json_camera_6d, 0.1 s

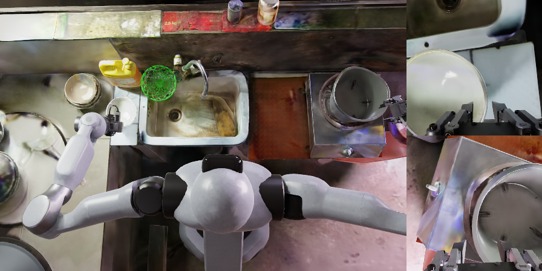R 656 -80 1203, 0 7 100, -32 -94 7, 43. L -388 -45 1489, 5 -3 100, -11 99 3, 26. Camera 1487, -6 -21 -98
{"right": {"position": [0.656, -0.080, 1.203], "rotation": [-0.946, 0.322, -0.023, -0.323, -0.944, 0.069], "gripper": 0.043}, "left": {"position": [-0.388, -0.045, 1.489], "rotation": [0.993, 0.110, -0.050, -0.109, 0.994, 0.031], "gripper": 0.026}}

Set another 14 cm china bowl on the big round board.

{"right": {"position": [0.656, -0.080, 1.203], "rotation": [-0.947, 0.322, -0.024, -0.322, -0.944, 0.069], "gripper": 0.044}, "left": {"position": [-0.388, -0.045, 1.489], "rotation": [0.993, 0.110, -0.050, -0.109, 0.994, 0.031], "gripper": 0.032}}
